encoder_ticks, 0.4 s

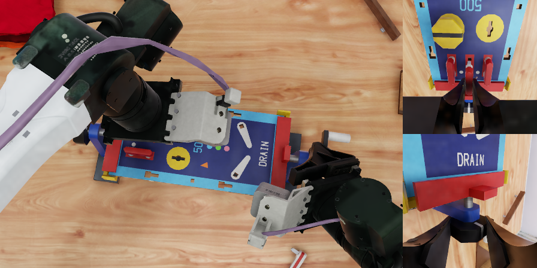R joints 37 59 25 -5 4 -60, 266 -163 106, 67 41 -62, 70 -9 70, 44. L joints -34 109 102 -76 14 63, 304 88 156, -4 -25 -97, -99 13 1, 8. Camera 148 -1 755, 24 0 -97, 0 -100 0
2467,2716,2335,1988,2094,1361,44,1656,3287,3211,1180,2202,2761,8

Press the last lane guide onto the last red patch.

2467,2716,2335,1988,2094,1361,0,1655,3308,3209,1179,2203,2760,0
